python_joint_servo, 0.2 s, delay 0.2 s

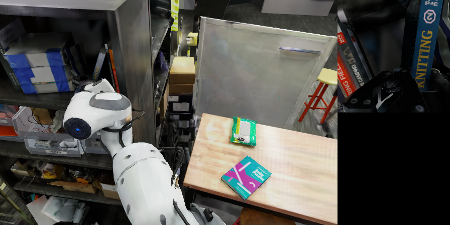R joints 8 -21 11 -116 -80 164 107, 607 231 604, 99 3 -16, 3 93 37, 22. Camera -140 39 1052, 75 -9 -66, -12 -99 0
arm.servo_j([0.139, -0.362, 0.186, -2.021, -1.389, 2.863, 1.864])
arm.gripper.move(0.022)

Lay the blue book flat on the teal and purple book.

arm.servo_j([0.202, -0.473, 0.198, -2.096, -1.250, 2.786, 1.741])
arm.gripper.move(0.000)
